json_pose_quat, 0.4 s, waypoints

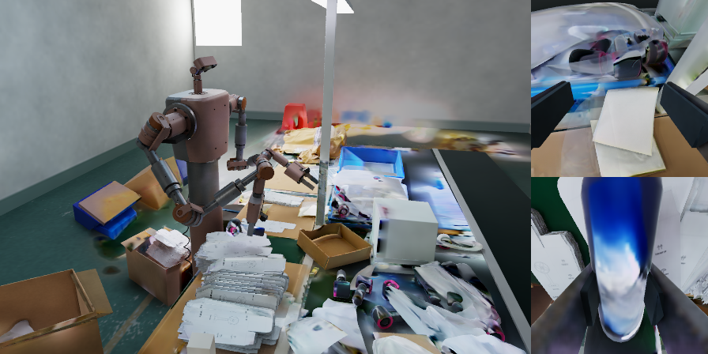R 395 -337 146, -17 -3 -99, 21 -98 -1, 28. L 521 227 161, 86 -3 -52, -4 -100 0, 78. Camera 944 -1676 907, -32 88 -34, 94 34 0
{"right": {"position": [0.395, -0.337, 0.146], "rotation": [0.005, 0.991, 0.106, -0.084], "gripper": 0.028}, "left": {"position": [0.521, 0.227, 0.161], "rotation": [0.010, 0.871, -0.015, 0.491], "gripper": 0.078}}

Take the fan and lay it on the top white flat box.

{"right": {"position": [0.384, -0.371, 0.116], "rotation": [0.008, 0.986, 0.143, -0.086], "gripper": 0.000}, "left": {"position": [0.542, 0.231, 0.168], "rotation": [0.001, 0.875, 0.000, 0.484]}}
